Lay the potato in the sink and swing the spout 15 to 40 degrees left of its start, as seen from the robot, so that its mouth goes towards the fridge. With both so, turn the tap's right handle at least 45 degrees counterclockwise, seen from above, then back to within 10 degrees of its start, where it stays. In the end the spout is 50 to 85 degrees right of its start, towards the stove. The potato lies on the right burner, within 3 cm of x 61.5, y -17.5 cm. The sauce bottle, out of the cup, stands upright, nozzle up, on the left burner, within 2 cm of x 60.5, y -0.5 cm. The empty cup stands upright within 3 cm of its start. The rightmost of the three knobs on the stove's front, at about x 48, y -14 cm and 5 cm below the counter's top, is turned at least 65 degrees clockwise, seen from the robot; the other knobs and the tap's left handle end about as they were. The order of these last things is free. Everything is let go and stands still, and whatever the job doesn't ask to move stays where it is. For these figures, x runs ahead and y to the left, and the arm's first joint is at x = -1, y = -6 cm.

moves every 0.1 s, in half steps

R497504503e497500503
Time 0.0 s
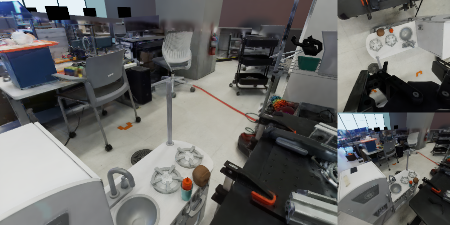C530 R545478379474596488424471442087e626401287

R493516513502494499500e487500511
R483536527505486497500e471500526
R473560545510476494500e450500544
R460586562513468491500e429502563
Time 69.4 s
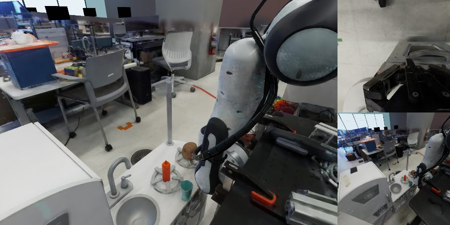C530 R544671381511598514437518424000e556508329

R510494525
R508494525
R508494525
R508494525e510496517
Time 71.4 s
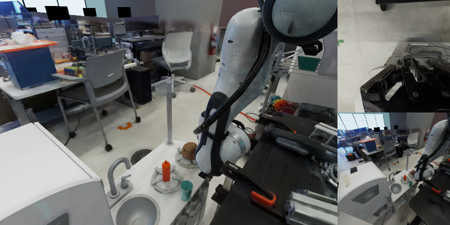C530 R545659383512599508437514424017e556495335

R487418476485502492540
R491428479487502493540
R505444472488500491540
R520468468488500491540
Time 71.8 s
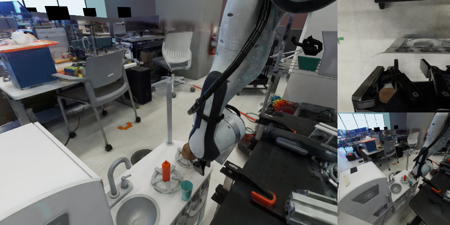C530 R539648385511599506437512424053e555486335

R529486466488500491539
R531498466490500491530
R528502470490500491521
R523504473490502491512
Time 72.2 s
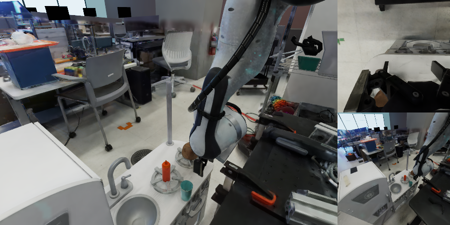C530 R540647384512599505437511423086e555483335

R521502474492502492500
R517500479493502494500
R512498486495500495500
R506498493
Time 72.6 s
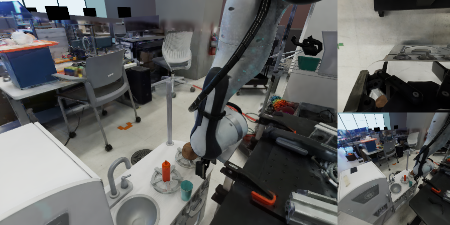C530 R543648381514599501437510423088e555483335

hold
hold
R503500505
R503500505
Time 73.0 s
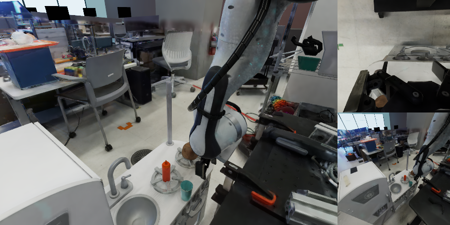C530 R543647381515599501437510423088e555483335

R503502503
hold
hold
hold
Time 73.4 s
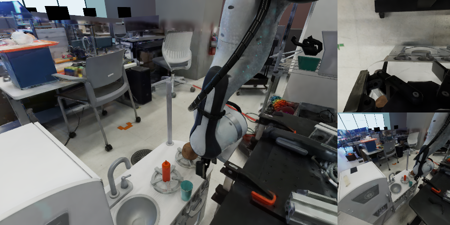C530 R543647381515599501437511423088e555483335

hold
hold
hold
hold
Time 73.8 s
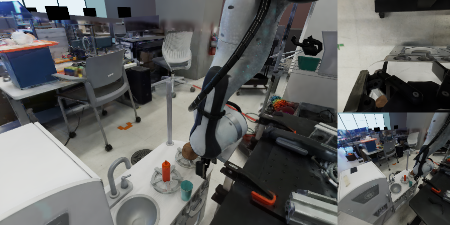C530 R543647381515599501437511423088e555483335

hold
hold
hold
hold
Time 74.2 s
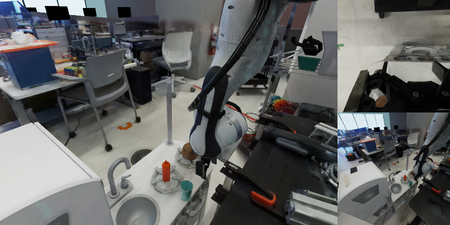C530 R543647381515599501437511423088e555483335

hold
hold
hold
hold
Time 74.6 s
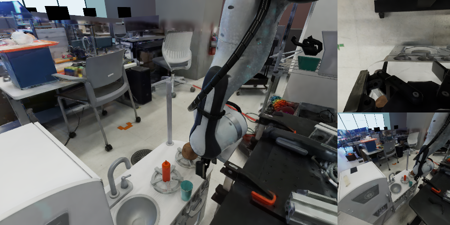C530 R543647381515599501437511423088e555483335

done
